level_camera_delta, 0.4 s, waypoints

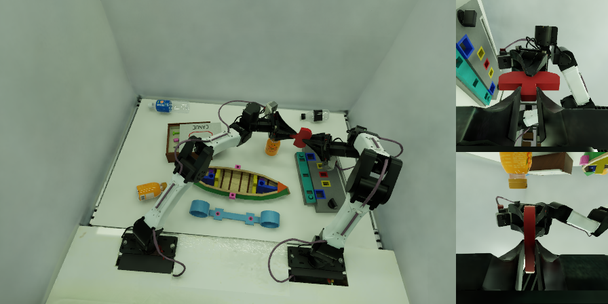R 330 756 577, -84 39 38, -41 -1 -91, 14. L 276 751 606, 100 5 -1, 5 -100 -1, 22. Camera 944, 2 83 56, 100 -2 0

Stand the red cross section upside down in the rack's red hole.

R501501501499501500486 L500500500500500500522
